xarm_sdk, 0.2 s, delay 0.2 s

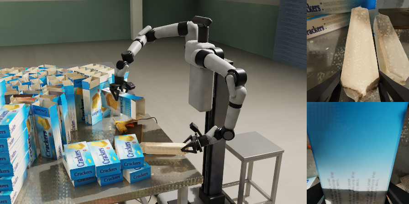R 478 -67 237, 0 0 -100, 87 49 0, 56. L 254 338 70, 85 -36 -38, -39 -92 0, 48. Camera 919 1697 871, -32 -88 -34, -94 35 0
right.set_servo_cartesian([477.9, -67.1, 236.7, -180.0, -0.2, 119.4])
right.set_gripper_position(531)
left.set_servo_cartesian([254.1, 337.8, 70.5, -179.8, -67.9, -23.3])
left.set_gripper_position(451)

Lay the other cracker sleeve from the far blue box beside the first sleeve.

right.set_servo_cartesian([478.1, -67.3, 236.7, -180.0, -0.2, 119.4])
right.set_gripper_position(473)
left.set_servo_cartesian([255.6, 336.8, 43.5, -180.4, -68.9, -21.8])
left.set_gripper_position(401)
